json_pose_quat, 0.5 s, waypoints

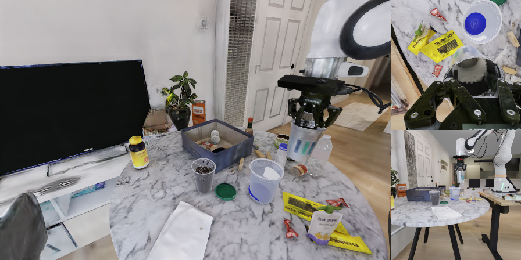R 424 -45 286, -2 -1 -100, 96 -28 -2, 53. Camera 334 529 529, 65 -61 -45, -70 -72 -3
{"arm": {"position": [0.424, -0.045, 0.286], "rotation": [0.003, -0.799, -0.601, 0.012], "gripper": 0.053}}

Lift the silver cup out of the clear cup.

{"arm": {"position": [0.381, -0.102, 0.272], "rotation": [-0.004, -0.644, -0.765, 0.001], "gripper": 0.054}}
